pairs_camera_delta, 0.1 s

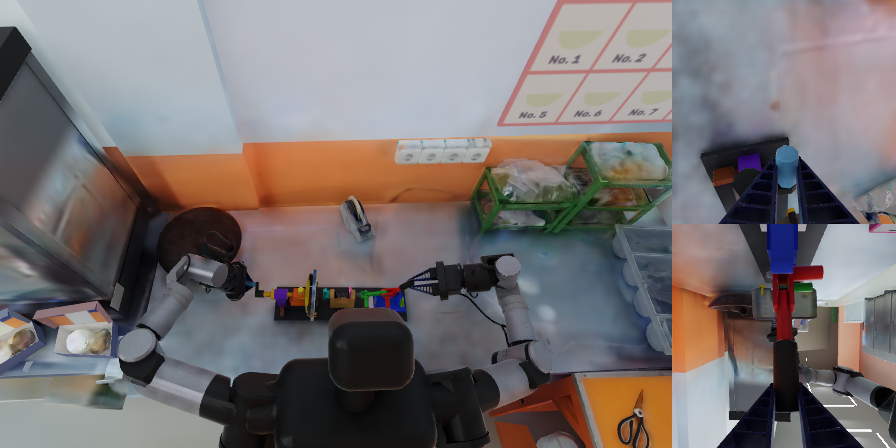R 237 189 1202, -95 15 28, -1 86 -51, 20. L -293 207 1300, 22 29 93, 1 -96 30, 16. Camera 1320, 1 -53 -85

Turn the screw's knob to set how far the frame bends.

R: position x=-6 y=-2 z=-3 rotation rx=-0.2 ry=+2.7 rz=-1.6 grip=-20 | L: position x=+0 y=+0 z=+0 rotation rx=+0.1 ry=+0.0 rz=+0.0 grip=-16
